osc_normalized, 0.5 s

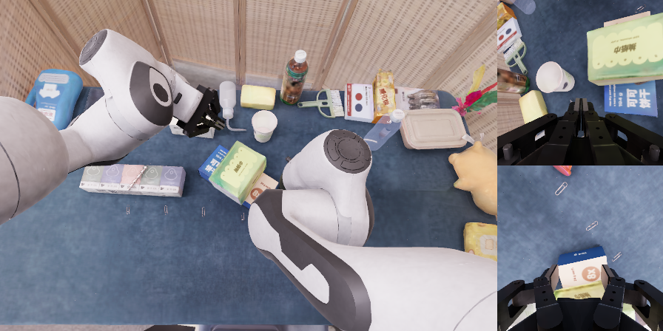R 464 -53 135, 7 16 -98, -78 62 4, 52. L 612 124 183, 13 -51 -85, -83 42 -38, 1. Camera 261 20 819, 36 2 -93, 11 -99 2

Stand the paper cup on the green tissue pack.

[-0.097, -0.256, -0.037, -0.131, 0.159, -0.352, -0.23, 0.296, -0.155, -0.122, -0.094, 0.374, 0.124, -0.50]
